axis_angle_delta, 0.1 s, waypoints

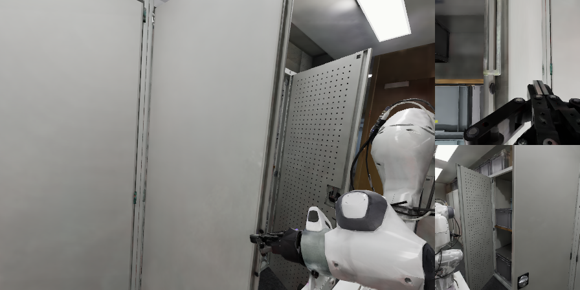R 251 518 523, 91 2 -41, -2 100 0, 0. Camera -48 903 835, 80 -59 -9, -58 -81 9

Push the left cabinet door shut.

position: 2.0 0.1 -0.1; rotation: 0.39 0.53 0.76 0.8
